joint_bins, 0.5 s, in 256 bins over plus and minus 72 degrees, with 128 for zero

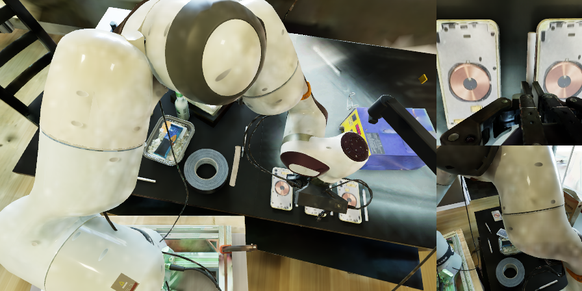R joints -23 46 -39 -122 59 147 -95, 212 -493 36, 2 0 -100, 18 98 1, 8. Camera -10 -188 809, 44 -3 -90, 0 -100 4

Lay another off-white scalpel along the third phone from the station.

127 129 130 129 128 129 128 1
